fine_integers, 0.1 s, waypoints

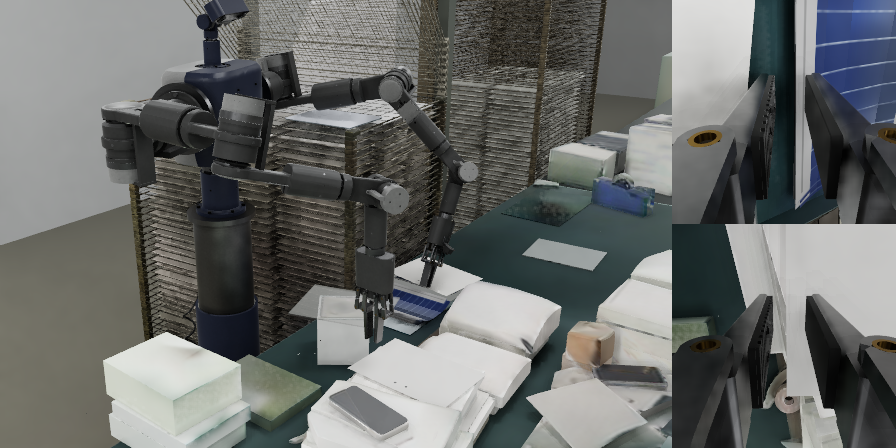R 535 -309 174, 0 0 -100, 93 -36 0, 18. L 522 268 50, -15 -43 -89, -28 -85 46, 16. Camera 943 -1677 951, -32 88 -34, 94 34 0
53475,-30867,17430,-25933,-17727,-10,1793,52189,26765,5024,26376,-4212,-1093,1585

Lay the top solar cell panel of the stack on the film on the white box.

53592,-30868,16851,-25974,-17737,-74,1942,52184,26782,5019,26367,-4194,-1112,1756
